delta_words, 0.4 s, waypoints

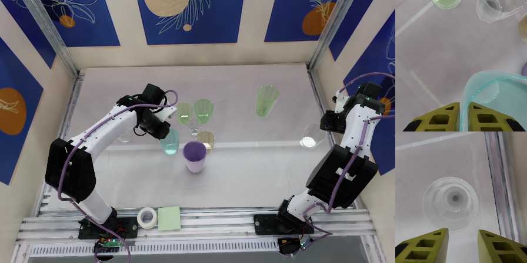R 460 787 487, 6 93 37, 98 2 -20, 25. L -143 824 490, 22 95 22, 80 -4 -60, 5. Camera 948, -1 86 51, 100 2 0

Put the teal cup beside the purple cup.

R right 13 down 3 near 6 tipaway 1 ccw 2 tipleft 1 L right 33 up 2 away 17 tipaway 3 cw 1 tipright 2 close 5
